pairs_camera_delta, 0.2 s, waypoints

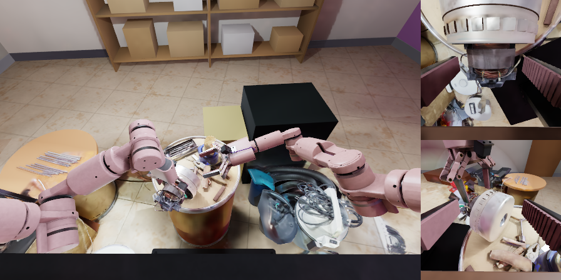R -34 92 712, -93 35 14, -18 -74 65, 81. L -139 170 715, 4 58 81, 90 33 -28, 81. Base. Camera 779, -1 -65 -76

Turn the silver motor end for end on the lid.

R: position x=-2 y=-1 z=-4 rotation rx=+0.4 ry=+0.8 rz=+1.0 | L: position x=+0 y=+0 z=+0 rotation rx=+0.7 ry=+0.0 rz=-0.5 | base forward=+0 left=+0 turn_left=+0.0
